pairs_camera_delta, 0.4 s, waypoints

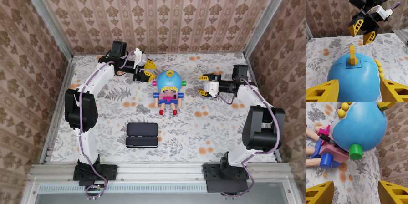R 233 -85 931, -84 -13 53, -2 -96 -27, 49. L 2 -140 883, 97 17 15, -8 87 -48, 44. Camera 958, -3 -49 -87

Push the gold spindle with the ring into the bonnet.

R: position x=-1 y=+2 z=-3 rotation rx=-0.4 ry=-0.7 rz=-0.1 grip=+1 | L: position x=+0 y=-1 z=-6 rotation rx=+0.1 ry=+0.2 rz=+0.0 grip=+1
